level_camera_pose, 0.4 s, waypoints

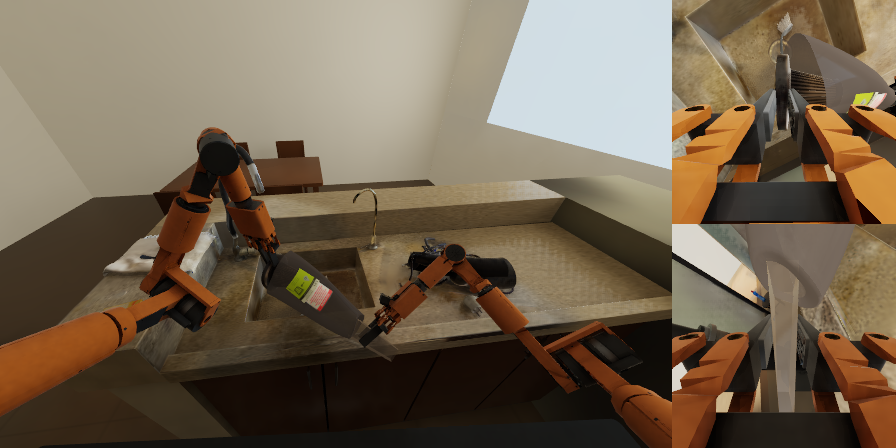R 73 571 308, -74 55 -39, 6 63 77, 21. L -182 419 443, 10 99 12, 93 -5 -37, 13. Base. Camera 792, 0 56 83, 100 1 0
R518643327426555461506563577021 L454605361510599512593495463013 B500500500

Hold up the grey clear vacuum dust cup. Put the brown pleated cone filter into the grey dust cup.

R518643327427556461507563577000 L457606360511599512593494463026
